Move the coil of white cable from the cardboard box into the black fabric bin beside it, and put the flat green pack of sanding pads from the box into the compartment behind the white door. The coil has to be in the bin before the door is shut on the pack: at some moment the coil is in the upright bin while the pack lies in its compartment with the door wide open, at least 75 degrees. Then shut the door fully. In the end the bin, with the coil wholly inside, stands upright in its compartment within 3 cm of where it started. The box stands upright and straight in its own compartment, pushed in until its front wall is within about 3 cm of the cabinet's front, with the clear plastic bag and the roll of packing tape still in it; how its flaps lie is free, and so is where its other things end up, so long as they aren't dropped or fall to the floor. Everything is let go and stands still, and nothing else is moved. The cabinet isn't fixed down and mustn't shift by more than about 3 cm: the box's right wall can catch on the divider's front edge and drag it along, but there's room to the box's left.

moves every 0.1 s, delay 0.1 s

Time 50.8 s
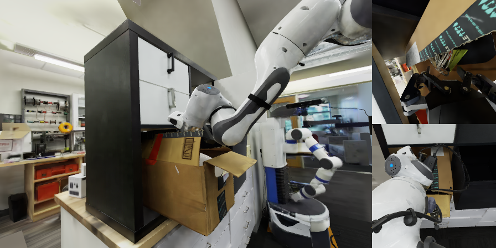C497 R487531414463570561526571435085e601444321

R503494481
R503495483
R504496484
R504497484
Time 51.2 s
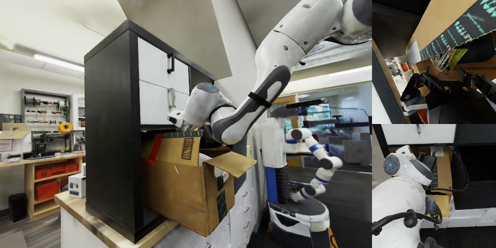C497 R487530413462570561526571435085e602444321

R504497484
R504497484
R504497484
R504497484
R504497484
R504497484
R504497484
R504497484
R500501491497499501500
R497504497496497502500
R497505498496497502500
R494507501496498503500
R493509504497499503500
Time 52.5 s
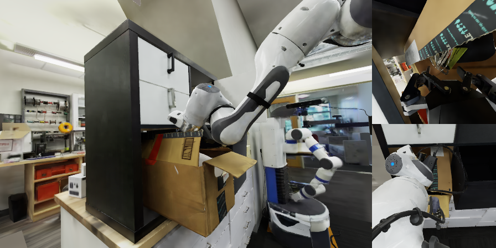C497 R486531413461571558526570433085e602444322

R492510506497499503500
R492509507
R491510508499500502500
R490510508499501501500
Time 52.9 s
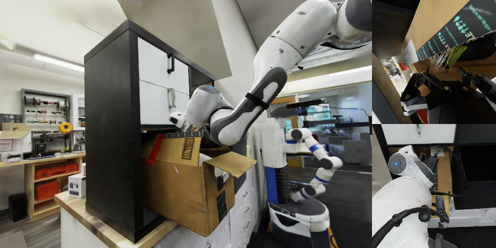C497 R486532413459572556525568430085e602444324

R489511509499501501500
R488511509499501502500
R488511510
R490509509
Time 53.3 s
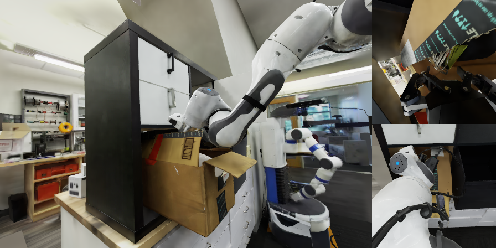C497 R484534413458573554523566429085e601446325

R491507508
R493505508
R494503507
R494503507
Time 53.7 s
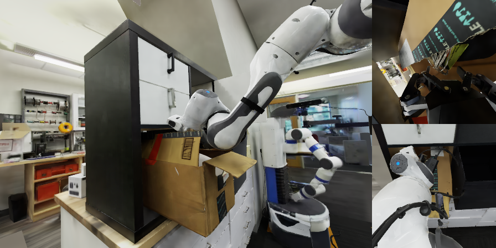C497 R483536414458573554522566428085e600447326

R494503507
R495503507
R496502506
R498501504
R500499502
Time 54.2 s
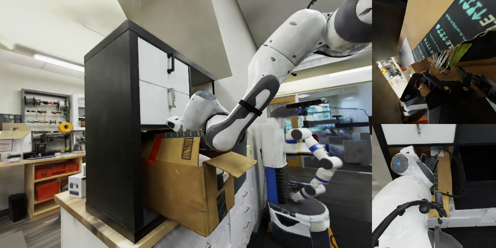C497 R482537415458572555522567429085e598448326

R501498501
R502498500
R502498500
R502498500
R502498500
R502498500
R502498500
R502499499
R502499499
R497504498498503500500
R493509498496505501500
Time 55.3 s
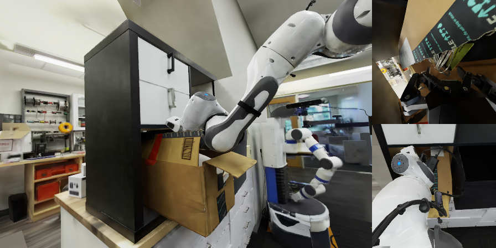C497 R481537416458572555522567429085e598449327

R489514498496506501500
R486517499497506501500
R486517500498505500500
R486517502500504500500
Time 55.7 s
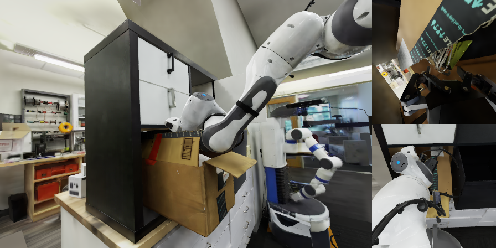C497 R480538416459573554517565426085e597450327

R487515503501503499500
R488513503502503499500
R489511505503503499500
R490511506504503499500
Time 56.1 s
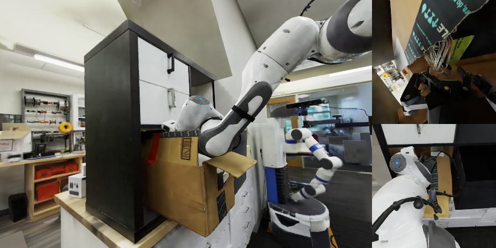C497 R478541416459573555515564425085e594452327

R490511507504503498500
R492509506504502498500
R493507504503502498500
R495505504503501498460
